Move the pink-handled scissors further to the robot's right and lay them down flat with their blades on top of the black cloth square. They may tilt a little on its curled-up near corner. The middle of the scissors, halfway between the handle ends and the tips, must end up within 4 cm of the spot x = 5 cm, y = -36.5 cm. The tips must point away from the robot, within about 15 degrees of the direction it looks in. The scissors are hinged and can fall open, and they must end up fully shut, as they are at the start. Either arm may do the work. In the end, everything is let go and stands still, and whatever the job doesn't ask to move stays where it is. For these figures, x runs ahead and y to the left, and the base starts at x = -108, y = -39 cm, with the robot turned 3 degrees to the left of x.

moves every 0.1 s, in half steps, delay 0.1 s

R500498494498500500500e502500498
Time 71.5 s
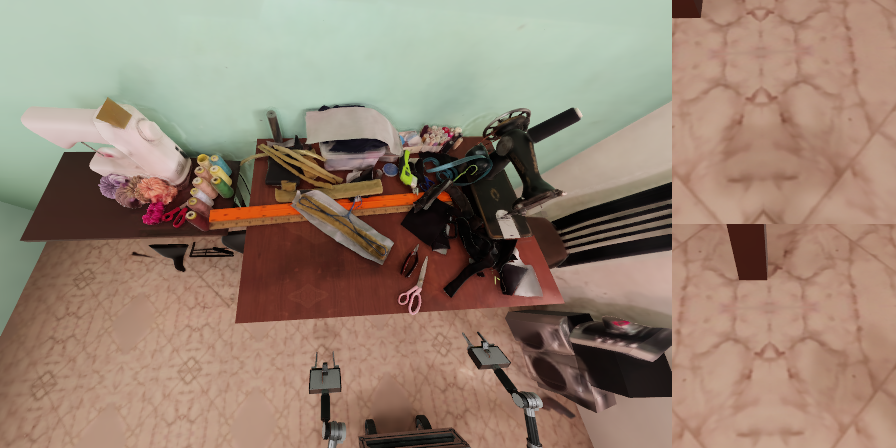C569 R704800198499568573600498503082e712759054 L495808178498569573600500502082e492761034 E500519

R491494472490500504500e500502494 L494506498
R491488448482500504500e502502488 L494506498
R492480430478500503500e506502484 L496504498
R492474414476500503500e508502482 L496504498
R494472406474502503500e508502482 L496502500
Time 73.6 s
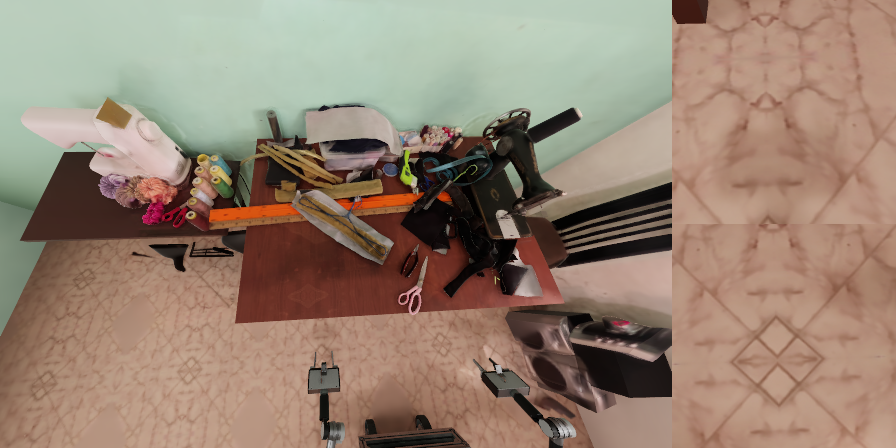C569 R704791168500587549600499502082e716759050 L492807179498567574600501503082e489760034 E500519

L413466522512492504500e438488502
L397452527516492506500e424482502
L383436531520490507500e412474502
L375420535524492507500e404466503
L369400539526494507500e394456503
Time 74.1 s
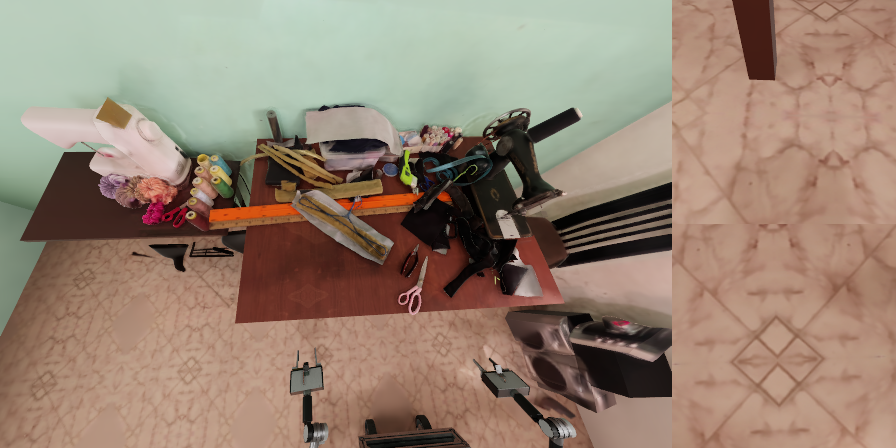C569 R704791168500587549600499502082e716759050 L467794186489555583599502511082e471755034 E500519

L367380539528496507500e386444505
L373360539530500507500e382432507
L381342539530504507500e382418509
L395324539530508505500e382404511
L413308536530514505500e386390511
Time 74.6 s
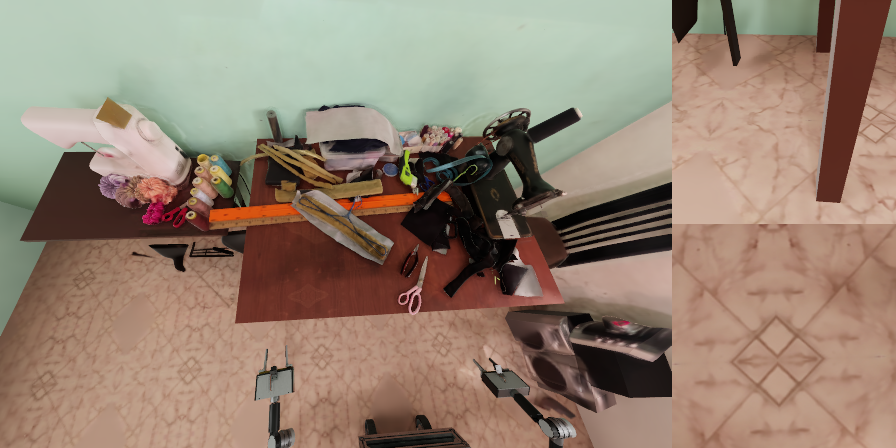C569 R704791168500587549600499502082e716759050 L436758196488530594599502512082e441738036 E500519

L435296532528518507500e392376511
L459286527524522505500e400360513
L485282520520528505500e410348516
L514286512514532506500e424338516
L538294505508534508500e440330516
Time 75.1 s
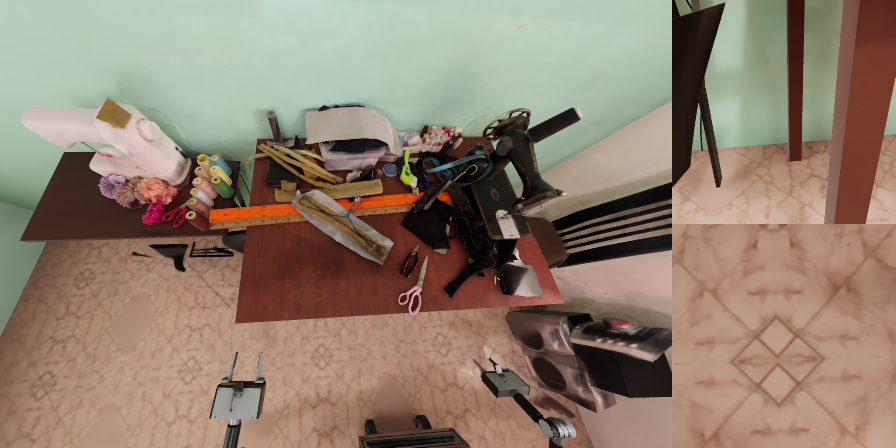C569 R704791168500587549600499502082e716759050 L426704203508508599600502491082e416703039 E500519

L562304498504536508500e456324517
L586318490496538508500e474320517
L605340481488536510500e492318518
L615358471484534512500e510318514
L633392465476534513500e526324519
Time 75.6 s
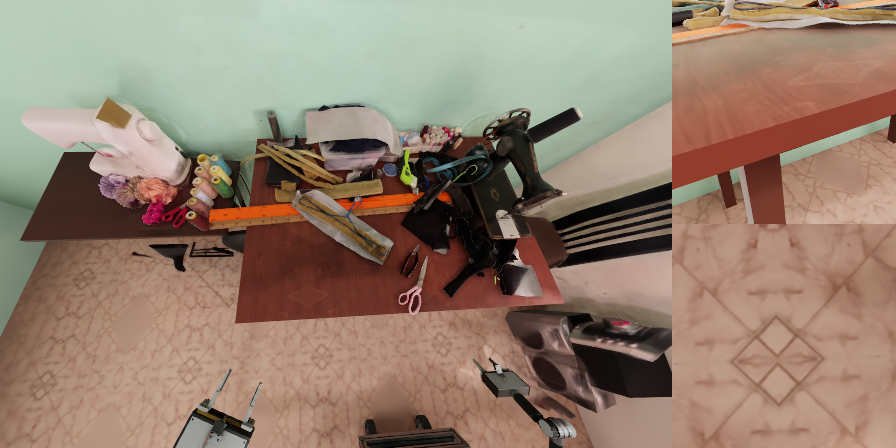C569 R704791168500587549600499503082e716759050 L446656200540513591591506459082e408657043 E500519

L627400455472528515500e542330513
L631422452467524519500e558338514
L628446445463520521500e570346514
L620464443463514523500e580358510
L612478441463508523500e588372508
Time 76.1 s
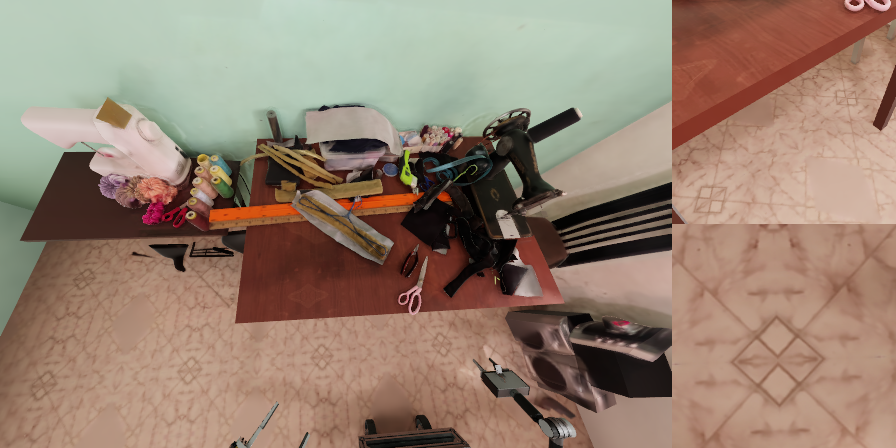C569 R704791168500587549600499503082e716759050 L481637187556545570578500437082e421615047 E500519

L602490439463504525500e592386506
L590500438463500525500e596398507
L580506442467496525500e596412507
L567512446469494525500e594426505
L557514448473492523500e590438504
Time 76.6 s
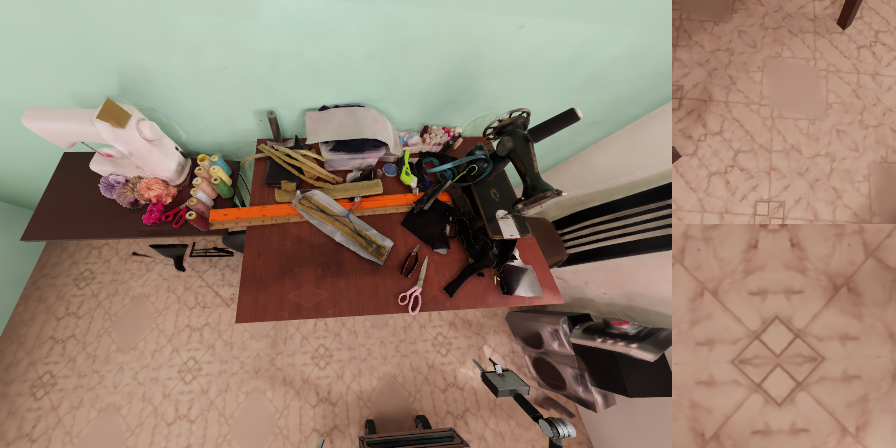C569 R704791168500587549600499503082e716759050 L505637170543576548578495438082e444588049 E500519

L547514453477492523500e582448502
L539512457479492521500e574460504
L531512465484492518500e562468504
L523510475488492514500e550478501
L514508482492494510500e536484501
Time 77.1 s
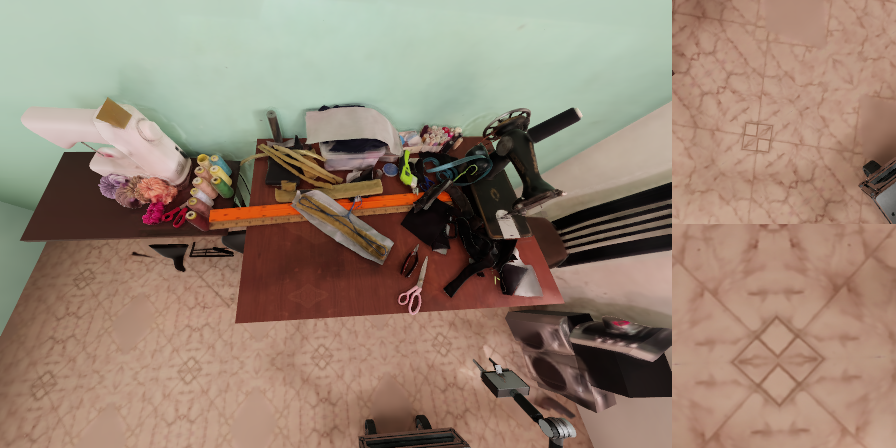C569 R704791168500587549600499503082e716759050 L515640159525591534583498445082e463576050 E500519

L508504488496498506500e520492499
L502502494e506498500
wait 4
B505499498
B509497496
B514496496
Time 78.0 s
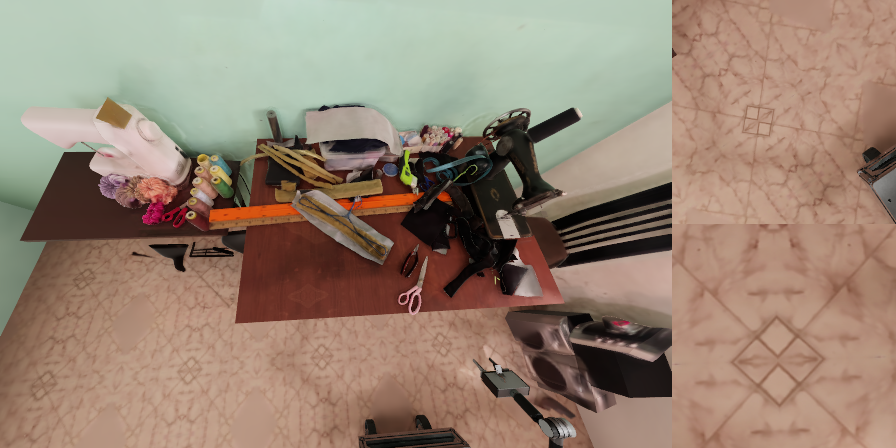C569 R704791168500587549600499503082e716759050 L517641157521592532584499446082e467575051 E500519

B517494495
B519494494
B519494494
B519494494
B519494494
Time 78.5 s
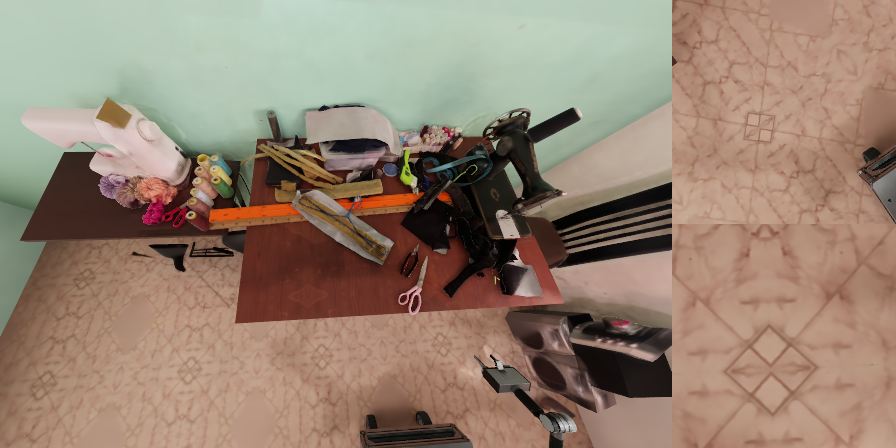C569 R707791172500587549600499501082e718759054 L520641163521592532584499445082e469575057 E500519

B519494494
B519493494
B519493494
B519493494
B519494494
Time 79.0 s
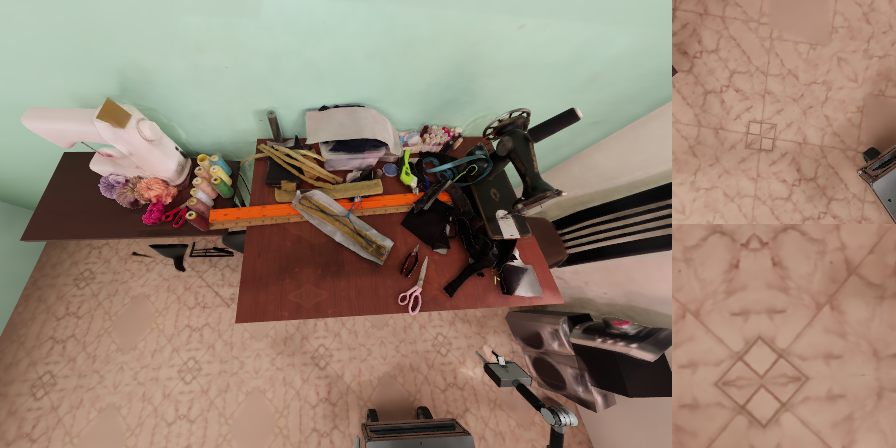C569 R711791177501587549600499500082e720759058 L523641171522592531583499444082e471575065 E500519

B519494494
B519494493
B519494493
B519494494
B518494494
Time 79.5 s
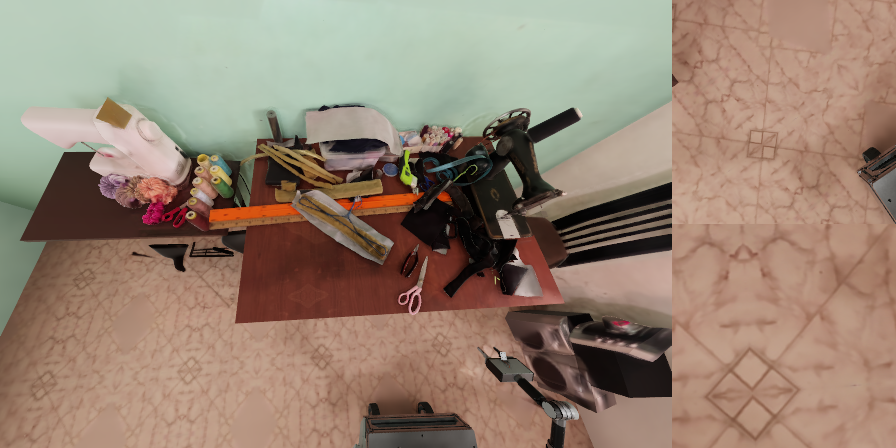C569 R715791182502587549600499498082e722759063 L527641178522592531582499443082e474575073 E500519

B518493494
B518493494
B519493494
B519494494
B519494494
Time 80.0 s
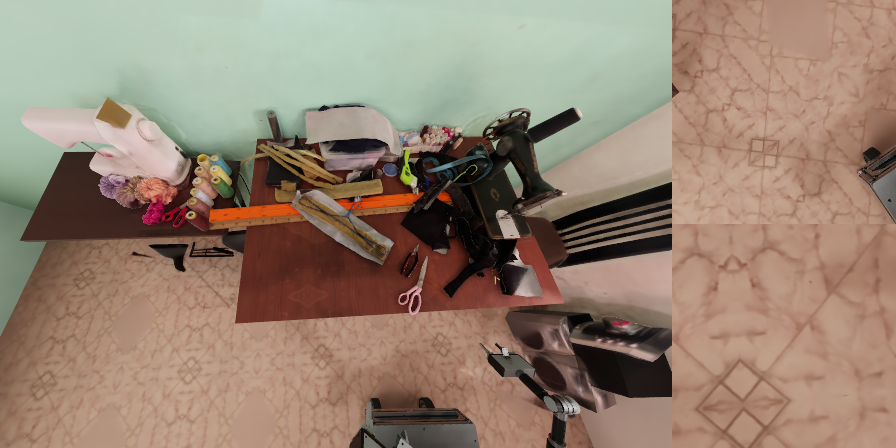C569 R719791186502587548600499497082e725759067 L531641185523592531581499442082e476575081 E500519

B519494494
B519494494
B519494494
B519494493
B519494494
